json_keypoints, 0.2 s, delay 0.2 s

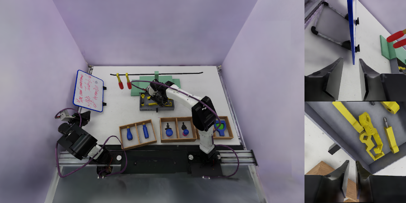R 333 -50 81, 25 14 -96, 78 -62 11, 11. L 265 444 102, 99 4 -13, 11 -76 64, 30. Camera -165 7 950, 52 1 -86, 0 -100 -1
{"right": {"points": [302.8, -66.9, 195.9, 320.9, -40.0, 79.3, 345.2, -59.4, 82.8]}, "left": {"points": [146.5, 439.3, 117.7, 268.3, 424.8, 118.3, 262.6, 462.8, 85.9]}}

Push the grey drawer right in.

{"right": {"points": [268.8, -66.6, 193.6, 308.2, -32.9, 84.4, 322.2, -58.7, 85.4]}, "left": {"points": [146.4, 439.3, 117.6, 268.1, 424.9, 118.1, 262.5, 462.7, 85.9]}}
